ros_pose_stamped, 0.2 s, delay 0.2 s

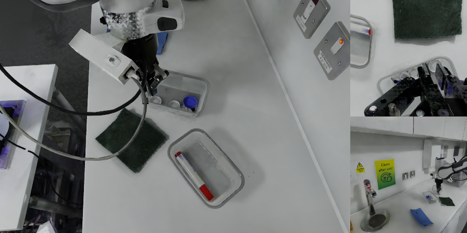R 557 -40 116, 5 -14 -99, -70 70 -14, 17. Camera 598 -340 555, 3 45 -89, 100 -7 0
pose: {position: {x: 0.5571, y: -0.0400, z: 0.1159}, orientation: {x: 0.377, y: -0.923, z: 0.075, w: 0.003}}
gripper: {position: 0.0174}

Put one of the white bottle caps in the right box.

pose: {position: {x: 0.6157, y: 0.0063, z: 0.0880}, orientation: {x: 0.540, y: -0.805, z: 0.143, w: 0.198}}
gripper: {position: 0.0181}
